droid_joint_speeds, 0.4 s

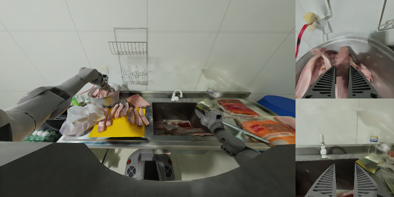R joints -116 -65 -12 -104 57 24 -24, 307 -433 107, 97 -8 -21, -9 -100 0, 54. L joints 29 41 39 -63 -51 56 13, 557 454 166, 69 21 -69, 6 -97 -24, 38. Base. Camera -227 26 608, 82 0 -57, 0 -100 1

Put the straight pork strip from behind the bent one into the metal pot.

[0.00, 0.00, 0.00, 0.00, 0.00, 0.00, 0.00, 0.54, 0.03, -0.02, 0.02, 0.04, 0.02, -0.07, -0.02, 1.00, 0.000, 0.000, 0.000]
